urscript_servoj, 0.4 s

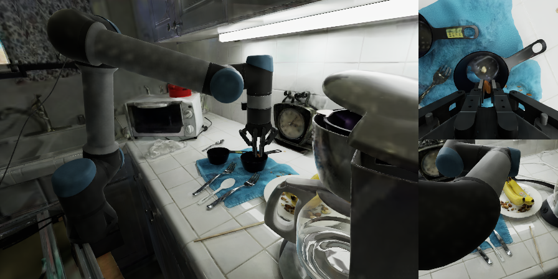R joints -216 -77 97 -110 -90 -92, 536 -225 80, 0 0 -100, 83 -55 0, 10. Camera 68 -681 402, 48 79 -39, 83 -55 -8
servoj([-3.7723, -1.3384, 1.6918, -1.9240, -1.5704, -1.6133])
rq_move(224)

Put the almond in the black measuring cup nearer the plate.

servoj([-3.7627, -1.3320, 1.7466, -1.9813, -1.5705, -1.6644])
rq_move(254)
